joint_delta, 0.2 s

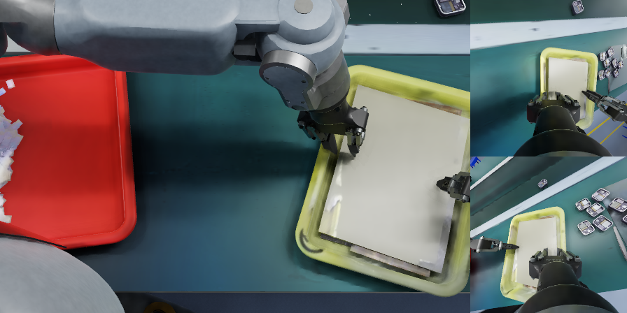R joints -116 -12 48 96 110 -29 -6, 423 -403 27, 32 31 -90, 5 -95 -31, 29. L joints -3 -91 52 -72 -151 14 -69, 424 -244 29, 2 -34 -94, 5 -94 34, 27. Camera 75 -192 841, 33 11 -94, 34 -94 1

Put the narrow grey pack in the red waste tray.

R500498500505504506507500 L503497501503503500506498
